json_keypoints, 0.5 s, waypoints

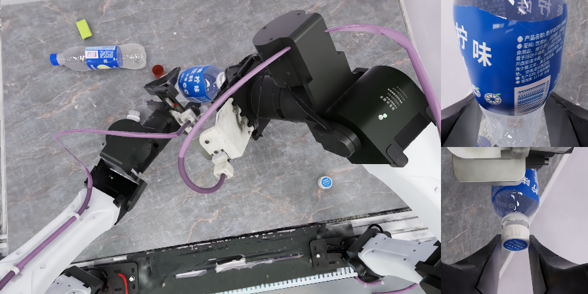R 341 -40 286, 34 56 -75, 59 50 64, 29. L 386 39 182, 73 -67 -13, -58 -50 -64, 62. Camera 157 11 741, 17 -4 -98, -11 -99 2
{"right": {"points": [300.3, -107.9, 377.0, 326.3, -52.5, 270.8, 355.4, -28.1, 302.1]}, "left": {"points": [298.7, 119.7, 197.5, 362.3, 18.2, 155.8, 409.8, 59.5, 208.9]}}

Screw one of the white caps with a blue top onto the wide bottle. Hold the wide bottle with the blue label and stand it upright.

{"right": {"points": [301.0, -101.8, 375.3, 331.2, -37.5, 278.1, 346.6, -31.1, 289.1]}, "left": {"points": [298.7, 117.3, 202.3, 373.0, 24.1, 177.2, 396.7, 45.0, 204.4]}}
